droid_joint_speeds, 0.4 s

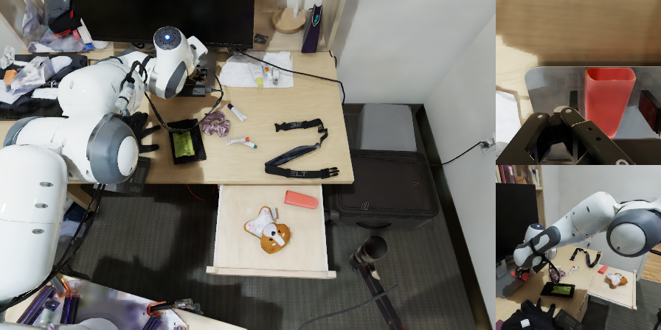R joints 7 72 -4 -59 16 154 -20, 847 71 31, 37 10 -92, -26 97 0, 62. Camera 136 -326 928, 43 11 -89, 25 -97 0

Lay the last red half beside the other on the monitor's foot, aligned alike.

[-0.05, -0.44, 0.06, -0.59, 0.05, 0.16, -0.14, 0.75]
